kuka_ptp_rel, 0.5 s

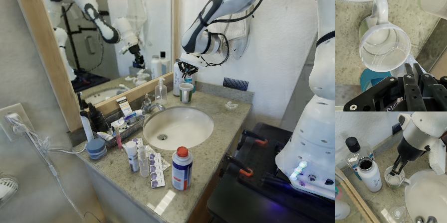R joints -19 24 -1 -117 16 165 27, 651 -243 171, 41 -8 -91, 82 47 33, 8. Camera 93 582 499, 56 -66 -51, -77 -64 -1

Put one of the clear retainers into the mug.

PTP_REL {A1 -0.89, A2 3.83, A3 1.22, A4 0.61, A5 1.56, A6 3.20, A7 -1.73}
GRIP(0.0)
